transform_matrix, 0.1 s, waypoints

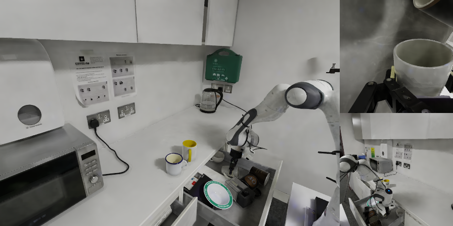R 480 -166 -157, -1 26 -96, -12 96 26, 68. Camera 247 775 612, 59 -72 -36, -78 -63 0
matrix: -0.993 -0.119 -0.007 0.480 -0.116 0.958 0.263 -0.166 -0.025 0.262 -0.965 -0.157; gripper: 0.068

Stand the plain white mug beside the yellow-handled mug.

matrix: -0.994 -0.106 -0.006 0.480 -0.104 0.956 0.276 -0.166 -0.023 0.275 -0.961 -0.077; gripper: 0.028
